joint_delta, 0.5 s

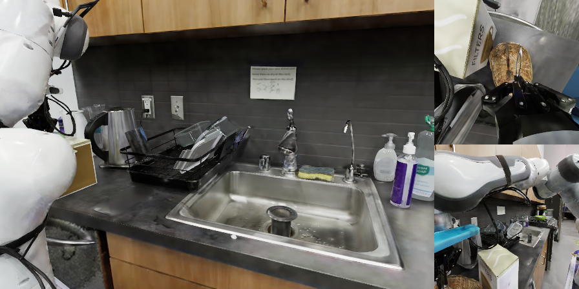R joints 29 34 37 -87 -20 112 49, 353 586 137, -3 -2 -100, -35 94 -1, 11. Camera -128 -478 386, 82 51 -27, 52 -85 -2

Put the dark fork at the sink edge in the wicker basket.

R511607497581514449477489
